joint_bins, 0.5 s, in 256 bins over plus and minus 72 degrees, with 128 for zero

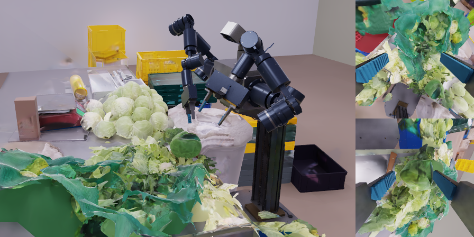R joints 45 93 135 111 166 -6 49, 260 -16 211, 11 59 -80, 7 80 59, 67. L joints -35 40 -25 -101 85 -114 91, 365 433 392, 58 0 -82, 49 -80 35, 92. Camera 953 1675 880, -32 -88 -34, -94 34 0

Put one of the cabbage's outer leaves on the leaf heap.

121 137 127 124 128 138 134 185 128 128 128 128 128 128 128 252
